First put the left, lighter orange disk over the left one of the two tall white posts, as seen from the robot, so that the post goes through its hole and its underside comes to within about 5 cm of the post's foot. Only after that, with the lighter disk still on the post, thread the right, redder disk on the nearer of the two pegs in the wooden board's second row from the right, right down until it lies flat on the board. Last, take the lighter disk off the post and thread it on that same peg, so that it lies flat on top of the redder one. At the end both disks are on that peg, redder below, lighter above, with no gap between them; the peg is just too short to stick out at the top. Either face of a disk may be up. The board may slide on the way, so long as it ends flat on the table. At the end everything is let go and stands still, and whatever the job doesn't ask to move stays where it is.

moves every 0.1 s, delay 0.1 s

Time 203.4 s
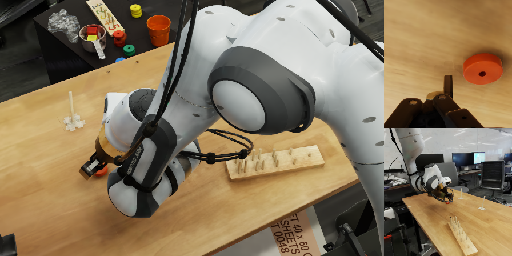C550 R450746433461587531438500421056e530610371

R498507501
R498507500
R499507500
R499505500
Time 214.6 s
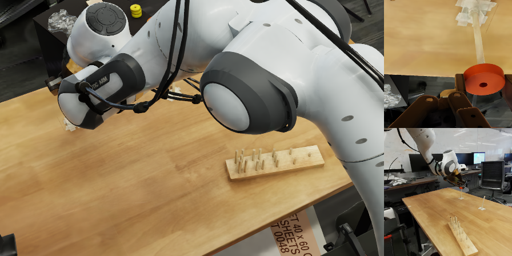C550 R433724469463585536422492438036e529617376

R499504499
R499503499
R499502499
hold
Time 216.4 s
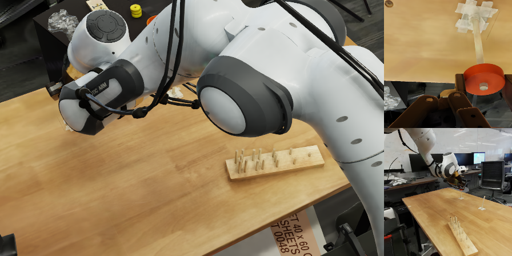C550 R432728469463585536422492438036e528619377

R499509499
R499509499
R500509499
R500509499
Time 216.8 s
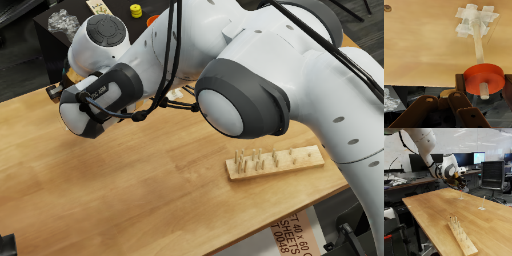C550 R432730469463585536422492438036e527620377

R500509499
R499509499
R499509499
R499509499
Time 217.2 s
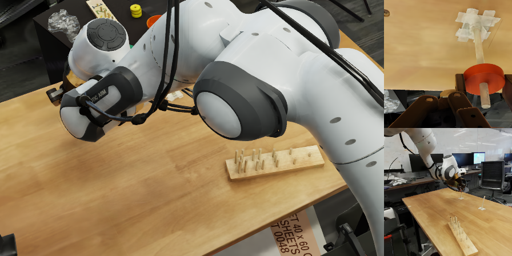C550 R432732469463585536422492438036e526622378

R500509499
R500509499
R500509499
R499510499
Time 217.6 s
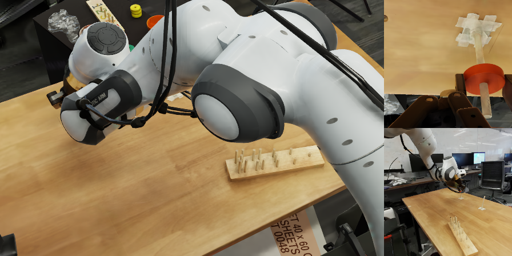C550 R432734469463585536422492438036e526623378

R500510499
R500510499
R500510499
R500510499
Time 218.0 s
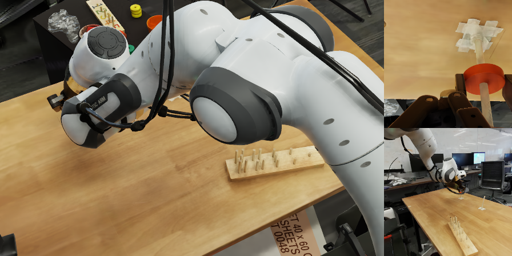C550 R432737469463585537422492438036e525625378

R500510499
R500510499
R500509499
R500509499
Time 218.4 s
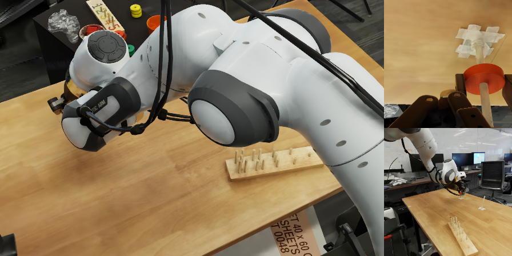C550 R431739469463585537422492438036e525626379

R500509499
R500510499
R500511499
R500511499
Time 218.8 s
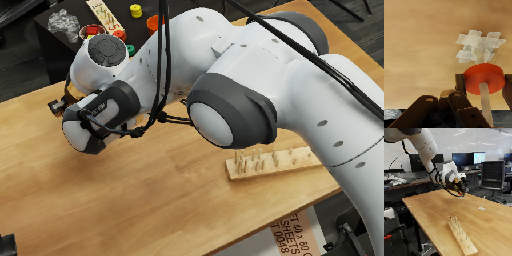C550 R431741469463585537422492438036e524628379

R500512499
R499512499
R500510499
R500509499
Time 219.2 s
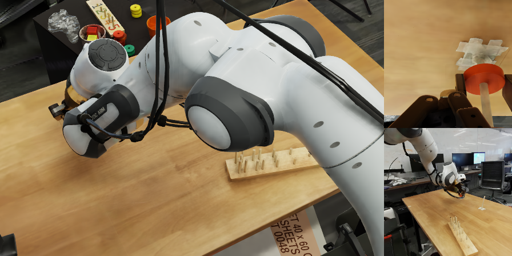C550 R431744469463585536422492438036e524630379

R500509499
R500508499
R500508499
R500506499
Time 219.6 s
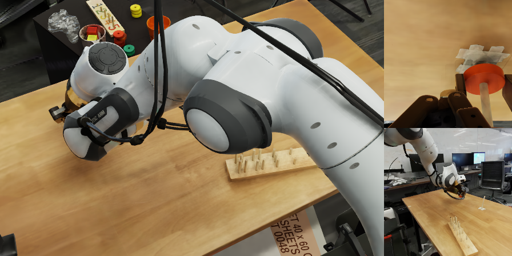C550 R431745468463585536422492438036e523631380

R500505499
R500503499
R501502499
hold
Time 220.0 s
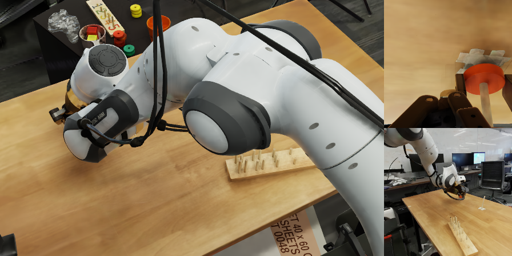C550 R431747468463585536422492438036e523632380

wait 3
R501501499499500500520
R501501499499500500520
R501501499499499500520
R501500500500499500513
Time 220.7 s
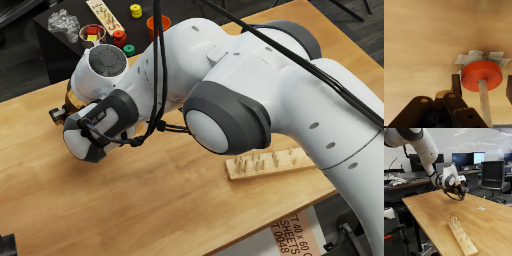C550 R431747468462585536421491439047e523632380

R501499501500499500505
R501498502
R501498501
R500498501
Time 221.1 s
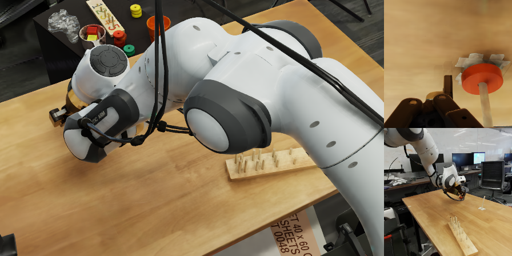C550 R431747468462586535421491439056e523632381

R500498500
R499498500
R499498500
R499498500
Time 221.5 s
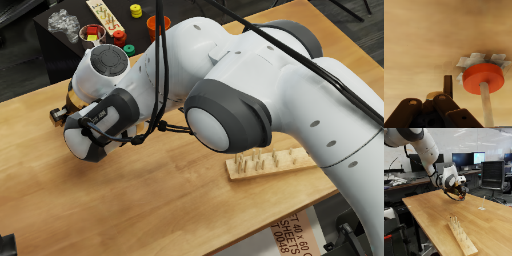C550 R431747468462585535422491438056e524632381

R502495499
R503492497
R508483493
R513475488
R520467481500502499500
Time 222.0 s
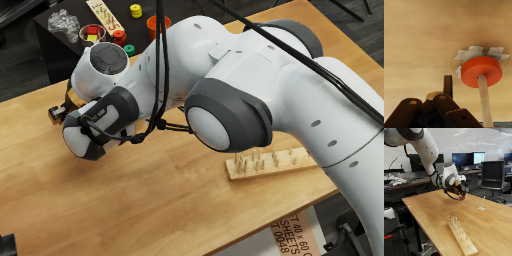C550 R430745469461585536422491438056e524631380

R527461474500504498500
R537460471499505497500
R546460471499507497500
R555470480499509497500
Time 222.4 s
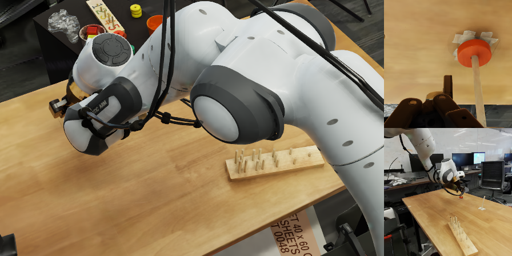C550 R434736465462585537422492439056e526621377

R562479489499510498500
R557488494499509498500
R557494499499509499500
R555497503499509499500
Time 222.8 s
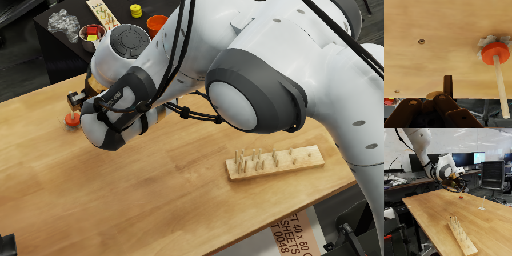C550 R447729464466585539418493443056e530611372

R556497506499509500500
R543496503499508500500
R543495503499507500500
R544495503499507500500
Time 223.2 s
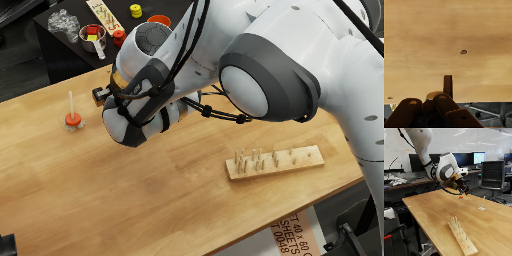C550 R460730467469586541414494449056e534607373

R549495505499508499500
R540495503499506500500
R541495504499506499500
R543494504500506500500
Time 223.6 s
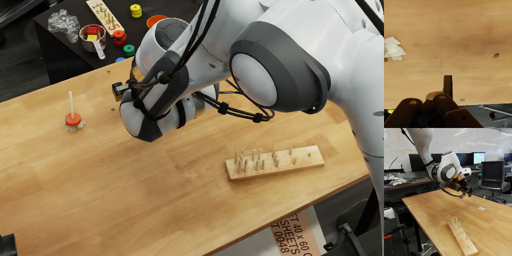C550 R471730471472586543411494454056e538605374

R548495506500506499500
R539495503500505499500
R541495504500505499500
R542494504500505499500
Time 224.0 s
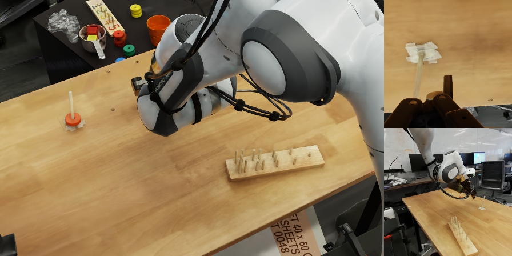C550 R482730474475586544409495459056e542603376

R548495506500506499500
R539495503500505500500
R541495504500505500500
R542494504500505500500
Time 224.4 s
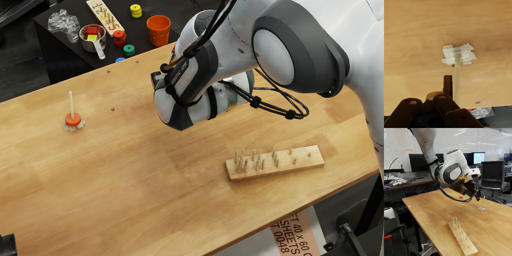C550 R495730478479586546407496464056e546602378

R546495505500506499500
R535495502500504500500
R537494502500504500500
R539495503500505500500
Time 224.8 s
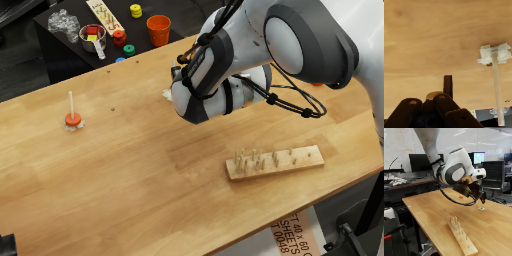C550 R505730482481586547405496469056e550601379

R545495505499506499500
R535495502499504499500
R536495503500504499500
R538495503500505500500
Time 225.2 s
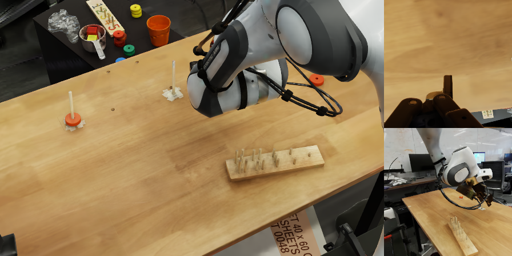C550 R516729485484587548404497474056e554600381

R544495505500506500500
R535495503500504500500
R537495503500504499500
R537495504500504500500
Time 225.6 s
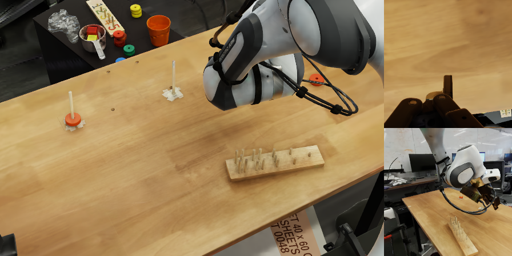C550 R527729489487587548402498479056e558599382

R542495505500505500500
R533495502500504500500
R536495503500504499500
R536495503500504499500
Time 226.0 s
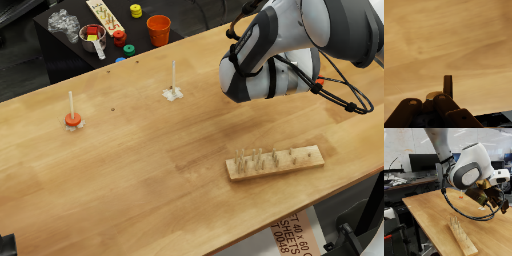C550 R538729492490587549401498484056e562599384

R541496505500504499500
R533496503499503499500
R535496505499503499500
R536496506499504500500
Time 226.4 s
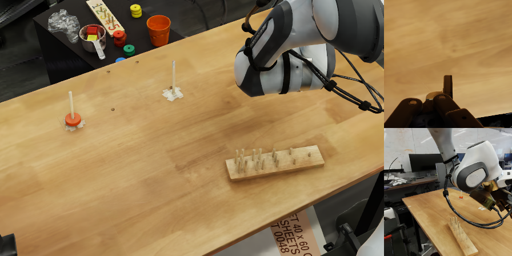C550 R549729495494587550401499489056e566599386

R537496508499504500500
R542497511500505499500
R544499513500505499500
R539500512499504499500
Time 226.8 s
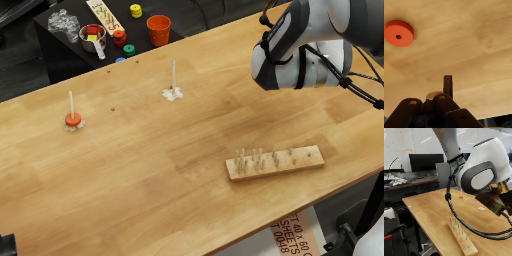C550 R561729498497586550400499494056e571599387

R536504512499503499500
R532507512
R528509511499501500500
R521509510
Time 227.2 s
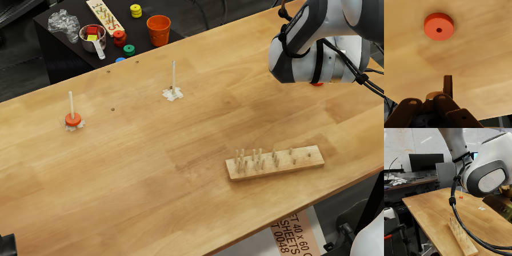C550 R572728500499586551400500498056e575600388

R517510509
R513510508
R510510507498500499500
R509510507
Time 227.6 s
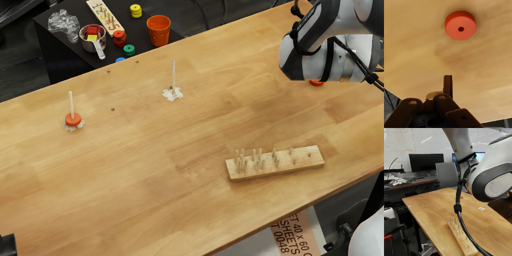C550 R578730502499586551400500499056e579601390

R508510506
R508509505
R508510504
R507511504
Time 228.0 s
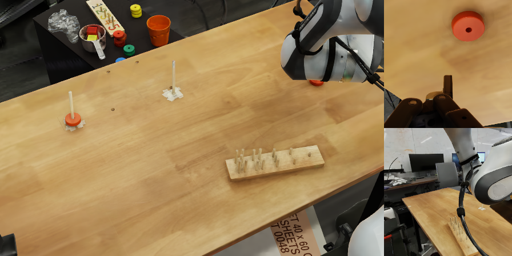C550 R580731503500586550400500500056e580603391

R505511504
R503509503
R501507503
R501505503
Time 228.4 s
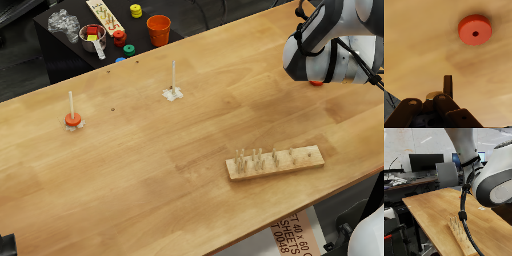C550 R581733503500587550400500500056e581604392

R500504503
R501503503
R501503502
R501503501
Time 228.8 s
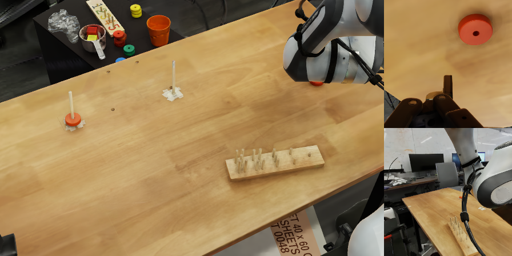C550 R582734504500587550400501499056e581604393

R500502500
hold
hold
hold
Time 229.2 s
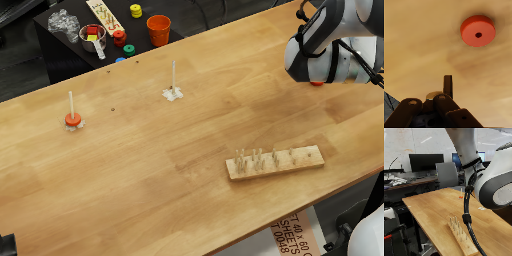C550 R582734504500587549400501499056e581605393

hold
hold
hold
R500504499
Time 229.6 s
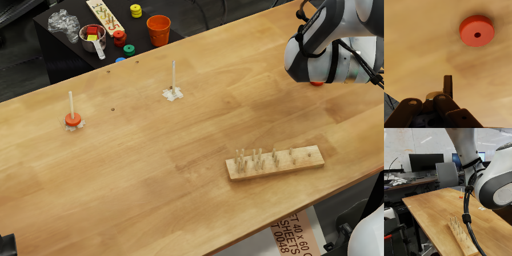C550 R582734504500587549400500499056e581605393

R500508498
R500518497
R500525497
R500524499
R501523502
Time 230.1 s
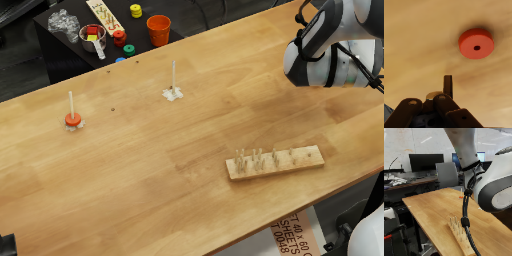C550 R581740502500588547400500499056e581607395

R501520504503500500500
R502517504503500500500
R502513504503500500500
R502511505503500500500
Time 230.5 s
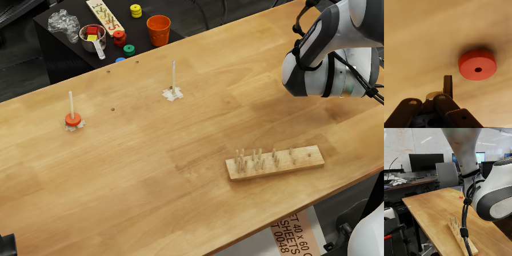C550 R581745502500588547400500499056e581610398

R502509505503500500500
R501508505
R501508504
R501508504
